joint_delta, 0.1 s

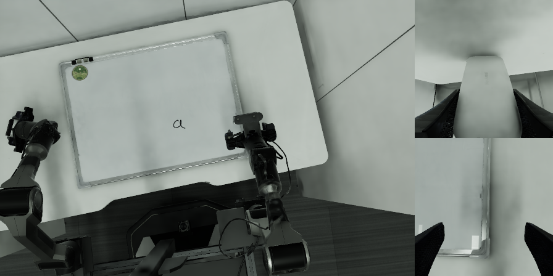R joints -1 70 -35 2 32 -6, 270 -316 144, 45 1 -89, 3 -100 0, 99. L joints -6 119 -68 67 52 56, 420 416 79, 28 70 -66, -93 37 0, 59. Camera 142 -173 1363, 10 -1 -99, -18 -98 0

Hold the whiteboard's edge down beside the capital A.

R500500500500500500501 L520503490371441617496
